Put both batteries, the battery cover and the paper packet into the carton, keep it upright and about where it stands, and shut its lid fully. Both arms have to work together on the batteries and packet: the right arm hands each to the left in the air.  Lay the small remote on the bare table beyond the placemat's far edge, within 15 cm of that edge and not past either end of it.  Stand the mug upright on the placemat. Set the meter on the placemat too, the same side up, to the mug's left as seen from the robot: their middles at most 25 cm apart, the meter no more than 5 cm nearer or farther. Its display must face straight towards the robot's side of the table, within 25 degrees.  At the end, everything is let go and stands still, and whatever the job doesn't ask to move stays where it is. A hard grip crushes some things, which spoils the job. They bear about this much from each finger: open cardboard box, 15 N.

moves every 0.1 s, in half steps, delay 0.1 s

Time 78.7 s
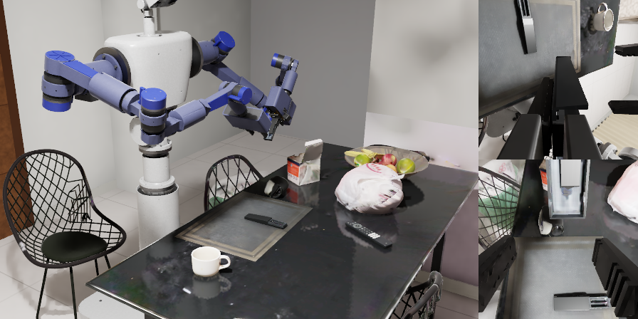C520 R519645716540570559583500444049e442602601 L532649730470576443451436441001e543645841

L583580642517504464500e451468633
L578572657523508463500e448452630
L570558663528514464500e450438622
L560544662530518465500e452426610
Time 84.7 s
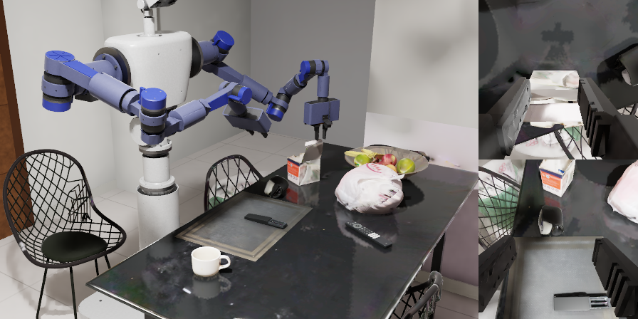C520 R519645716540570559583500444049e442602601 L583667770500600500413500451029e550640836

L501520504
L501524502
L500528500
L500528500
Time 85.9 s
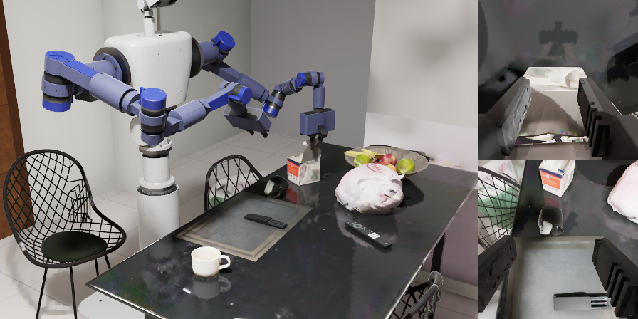C520 R519645716540570559583500444049e442602601 L579679776501600500413501451029e546639848

L491502516
L491500516
L487500521
L485502525
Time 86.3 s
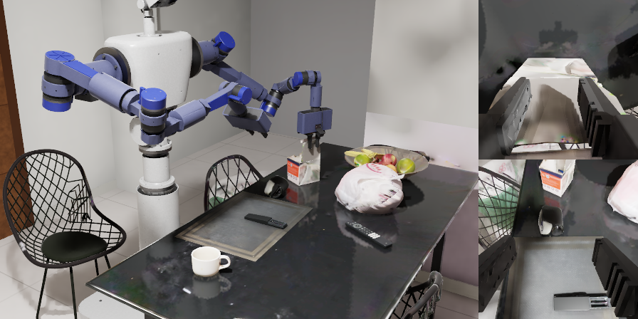C520 R519645716540570559583500444049e442602601 L577679780500600500413501451029e544639853

L485502525
L490500517
L491506516
L489514520
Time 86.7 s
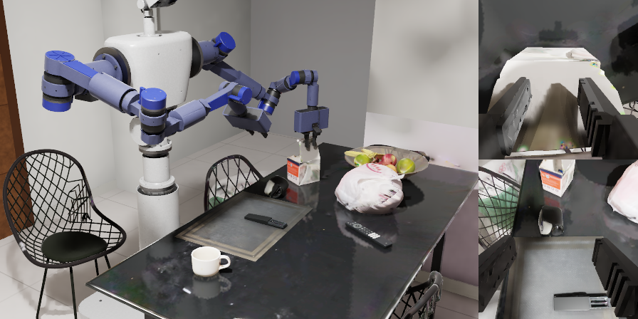C520 R519645716540570559583500444049e442602601 L575679784500600501413501451029e541638857

L487516521
L487514521
L489514520
L491514516
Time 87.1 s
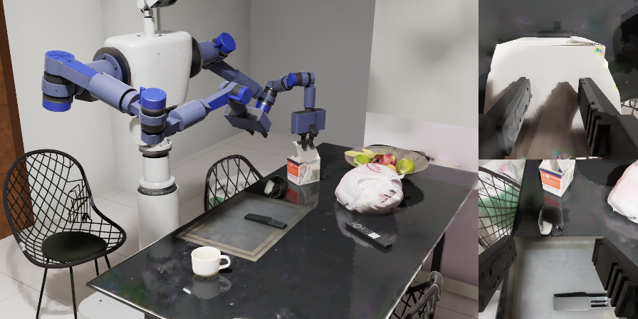C520 R519645716540570559583500444049e442602601 L572682788500600500413500451029e538638862

L491512516
L493508512
L496510508
L497512507
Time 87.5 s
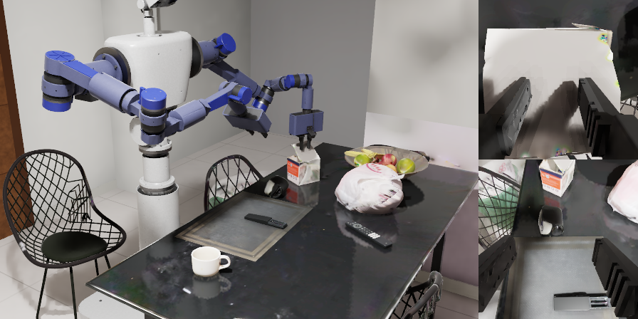C520 R519645716540570559583500444049e442602601 L570684791500600500413500451029e535638866

L496512505
L496512505
L496510505
L498508504
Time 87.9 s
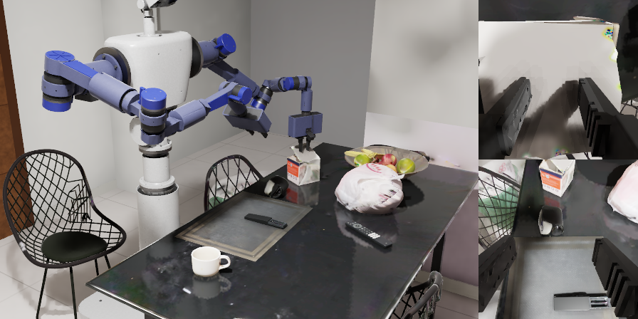C520 R519645716540570559583500444049e442602601 L570687792500600500413500451029e534638867

L499508506
L498508504
L498506504
L499506503
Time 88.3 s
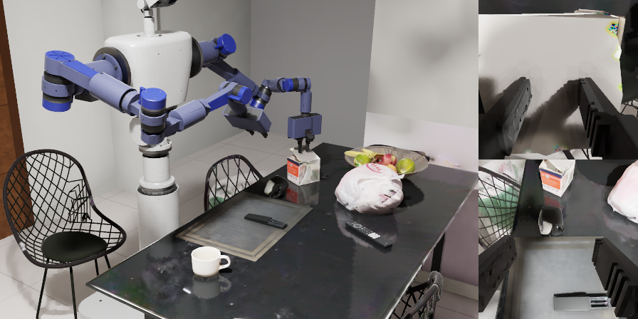C520 R519645716540570559583500444049e442602601 L569688793500600500413500451029e533638868

L499508503
L498506504
L498506504
L499506503
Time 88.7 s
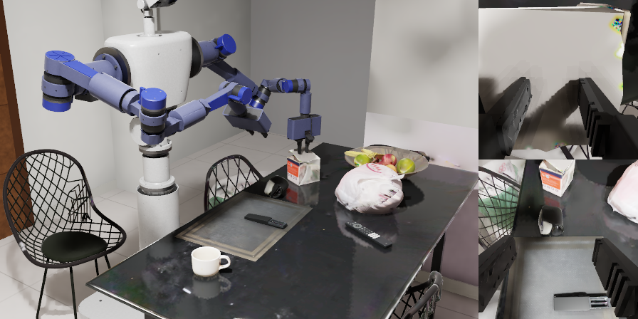C520 R519645716540570559583500444049e442602601 L569690794500600500413500451029e532638869

L499506503
L497508502
L497508502
L499504503
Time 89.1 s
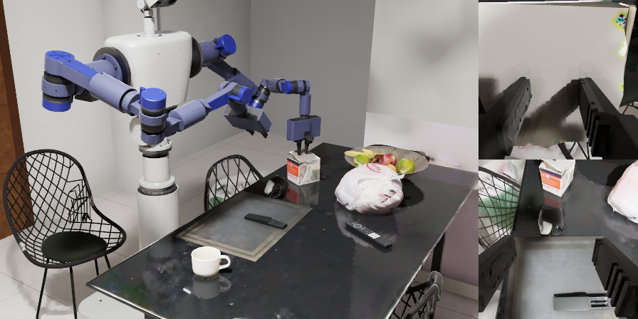C520 R519645716540570559583500444049e442602601 L568691794500600500413500451029e531638870

hold
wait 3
L500504500
L500506500
L498506501
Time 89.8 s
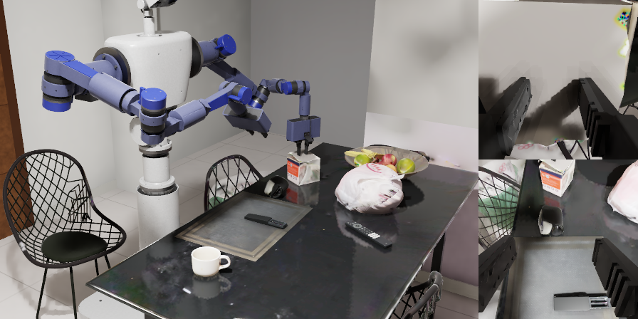C520 R519645716540570559583500444049e442602601 L568692794500600500413500451029e531638870

L498506501
L500506500
L501506502
L500506500
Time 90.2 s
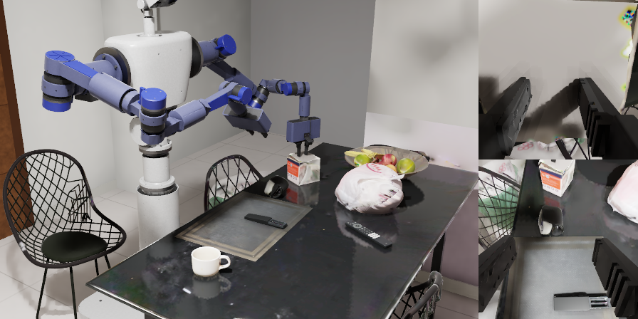C520 R519645716540570559583500444049e442602601 L568693795500600500413500451029e530638871

L500504500
L500504500
L500504500
L500504500
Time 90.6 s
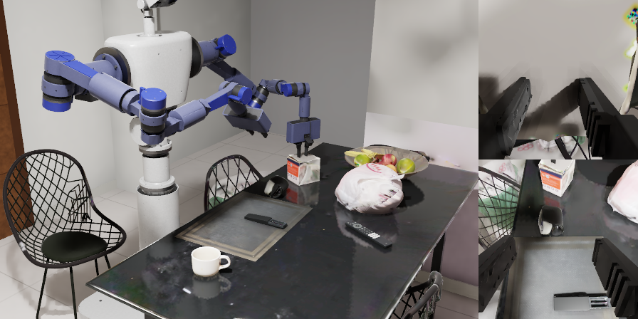C520 R519645716540570559583500444049e442602601 L568694795500600500413500451029e530638871

L500506500
L500506500
L500500500
hold
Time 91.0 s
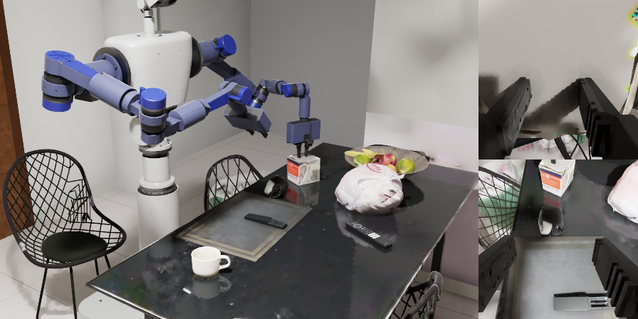C520 R519645716540570559583500444049e442602601 L569695795500600500413500451029e530638871

hold
L500498500
L498496501
hold
L500452500500500500540
L500404500500500500540
L503436498499500498538
L503484498500500500521
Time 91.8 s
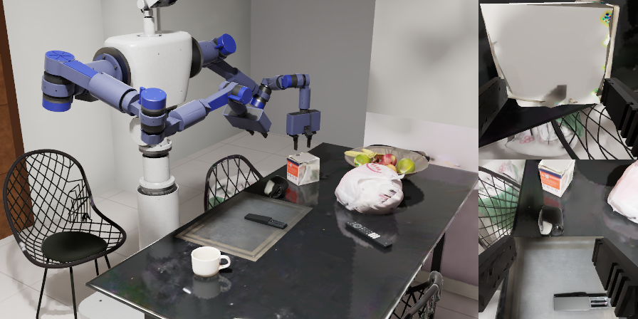C520 R519645716540570559583500444049e442602601 L568684795500600500413500451068e533636870

L500500500500500500505
hold
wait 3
R502518472496504505500e493500490
R509560397490518517500e472506463
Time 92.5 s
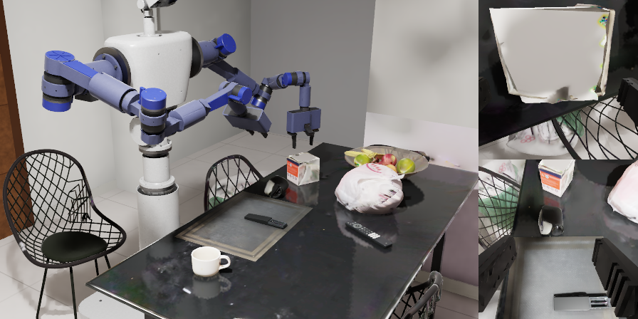C520 R519646715540571559582501443049e441603599 L568683795500600500413500451081e533636870

R507612301483536531500e444512429
R481646225476548543500e417514407
R437660182475556551500e394512398
R452590313487534531500e435506440
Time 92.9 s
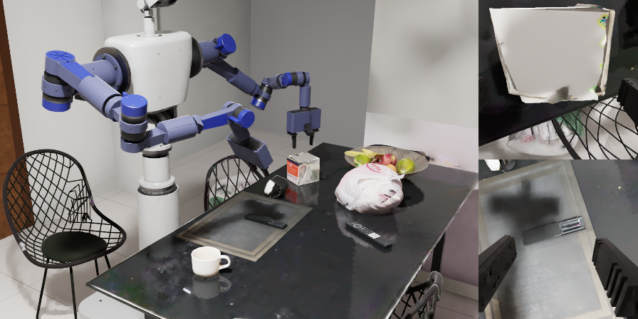C520 R517671668533587536561510422049e429604585 L568683795500600500413500451081e533636870

R426582313488536532500e428504445
R365610239482552548500e393502428
R406568331489532530500e431500455
R405548369494528526500e439498467
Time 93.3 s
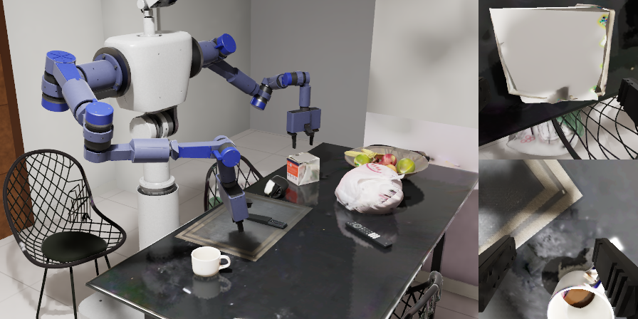C520 R497692622514597518531513406049e410605571 L568683795500600500413500451081e533636870

R376554347491534533500e425496464
R405536386491524523500e443496473
R464512462497510509500e480498492
R495500493
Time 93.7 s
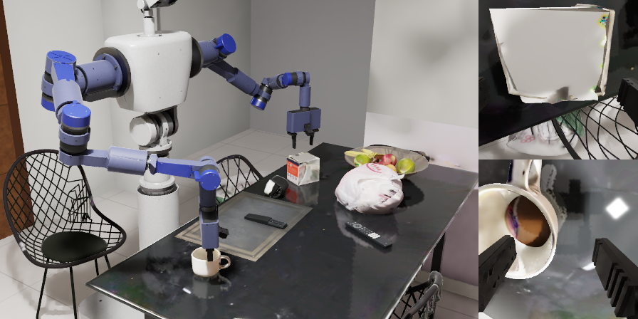C520 R478700598499599512511512401049e398604565 L568683795500600500413500451081e533636870

R500500500
hold
hold
R498508501500500500491
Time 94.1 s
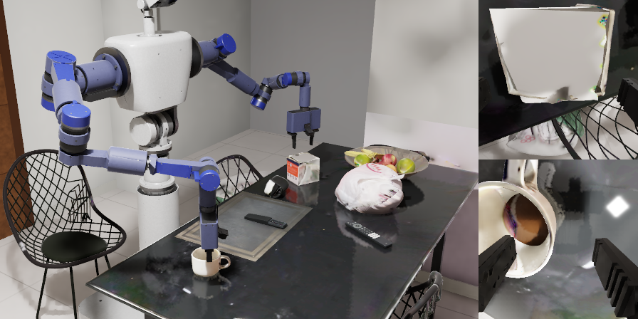C520 R478700598499599512510512401049e398604565 L568683795500600500413500451081e533636870

R499516503500500500491
R498518504500500500495
R499516503
R498516501
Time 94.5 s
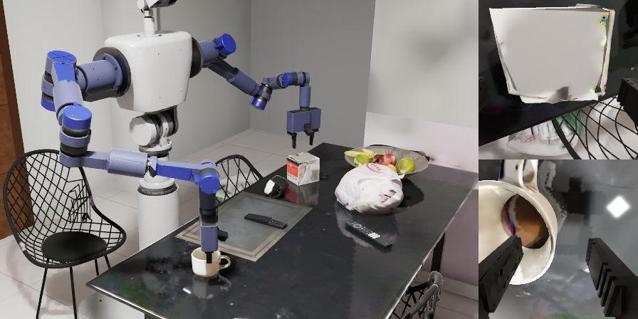C520 R478702598499599512510512401040e399606566 L568683795500600500413500451081e533636870

R498514501
R498512501
R499512503
R499510503
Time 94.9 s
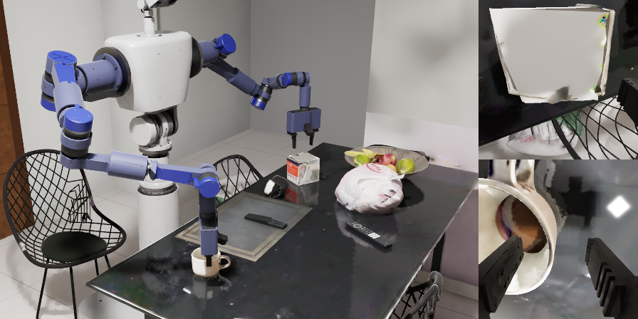C520 R478705599499599512510512401040e399607566 L568683795500600500413500451081e533636870

R498510501
R498510501
R499508503
R501508502
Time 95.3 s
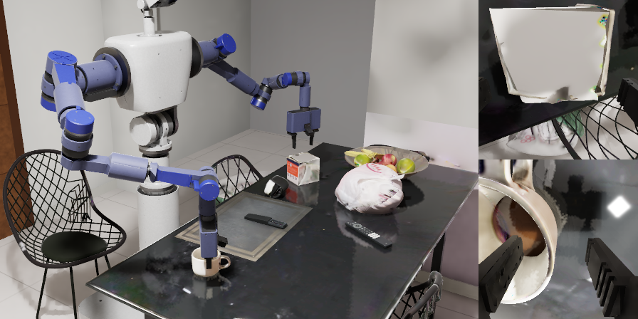C520 R478707599499599512510512401040e399608566 L568683795500600500413500451081e533636870

R500508500
R498508501
R498508501
R498510501
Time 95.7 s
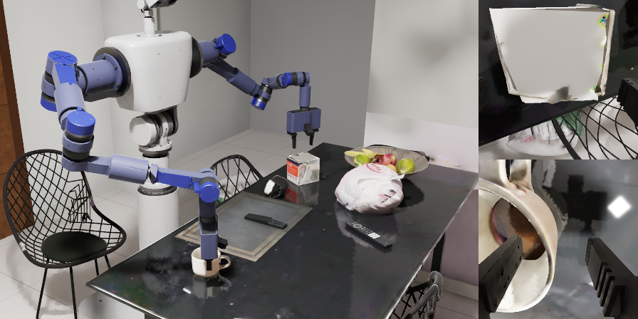C520 R478709599499599512510512401040e399609567 L568683795500600500413500451081e533636870

R498510501
R498508501
R501504502500500500460
R500502500500500500460
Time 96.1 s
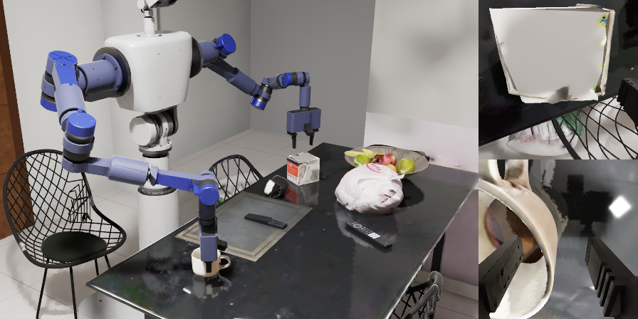C520 R477710599499599512510512401033e399610567 L568683795500600500413500451081e533636870

R500500500500500500474
R500500500500500500491
R499502498500500500495
R500500500500500500495
